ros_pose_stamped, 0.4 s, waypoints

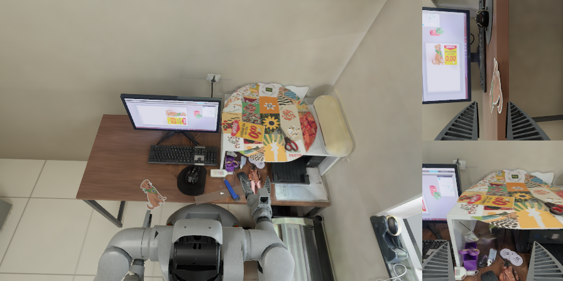R 354 -254 312, 93 1 -37, 1 -100 0, 119. L 246 296 24, 99 -3 -15, -15 1 -99, 43. Camera -124 -26 1400, 54 -1 -84, 1 -100 2
right_pose: {position: {x: 0.3535, y: -0.2544, z: 0.3123}, orientation: {x: -0.828, y: -0.005, z: -0.561, w: 0.001}}
right_gripper: {position: 0.1186}
left_pose: {position: {x: 0.2464, y: 0.2956, z: 0.0241}, orientation: {x: -0.525, y: 0.546, z: -0.466, w: 0.456}}
left_gripper: {position: 0.0432}

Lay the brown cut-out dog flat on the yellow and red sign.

left_pose: {position: {x: 0.2459, y: 0.2959, z: 0.0164}, orientation: {x: -0.523, y: 0.538, z: -0.473, w: 0.463}}
left_gripper: {position: 0.0462}
